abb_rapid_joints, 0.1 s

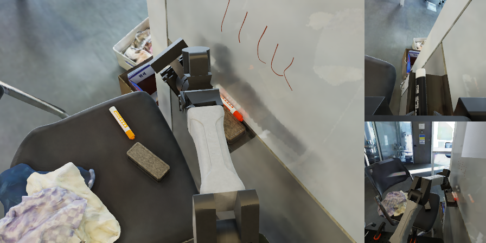R joints -29 135 120 -22 -10 -32, 557 -302 131, 78 -23 -59, -3 -94 34, 30. Camera 150 1 829, 40 -28 -87, -57 -82 0
MoveAbsJ [-29.1,134.8,120.4,-22.0,-10.3,-31.9], vmax, fine, tool0;
g_MoveTo 29.6;

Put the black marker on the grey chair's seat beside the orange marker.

MoveAbsJ [-29.1,137.4,124.1,-24.0,-9.9,-31.6], vmax, fine, tool0;
g_MoveTo 29.5;
